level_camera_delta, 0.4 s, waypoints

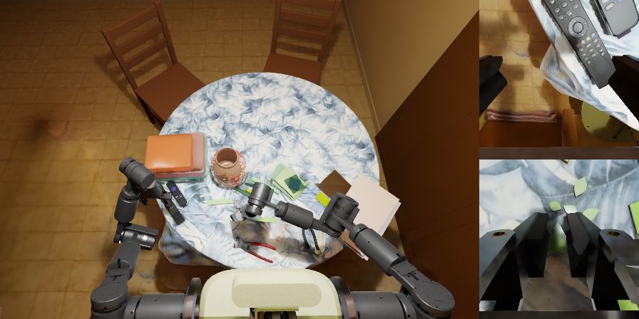R -27 1205 336, -17 95 24, 81 0 58, 14. L -377 1115 358, -2 100 -4, 100 2 5, 78. Camera 1236, -2 89 45, 100 2 0

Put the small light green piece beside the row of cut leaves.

R500506499500500500493 L500500500
